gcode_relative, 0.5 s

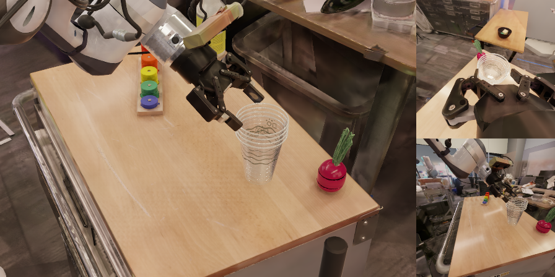R 590 -159 138, 0 -82 -57, -100 -1 0, 87. Camera -230 -506 819, 68 36 -64, 47 -89 0

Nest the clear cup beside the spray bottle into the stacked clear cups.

G91 G1 X-0.1 Y26.2 Z3.1
